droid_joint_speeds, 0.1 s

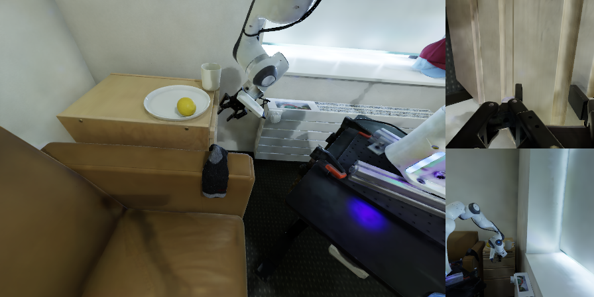R joints 30 64 -27 -103 122 138 -48, 631 87 -54, 44 43 -79, 56 56 61, 57. Camera 155 574 423, 48 -50 -72, -68 -73 6

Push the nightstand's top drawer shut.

[0.00, -0.05, -0.02, -0.09, -0.02, -0.03, -0.05, 0.32]
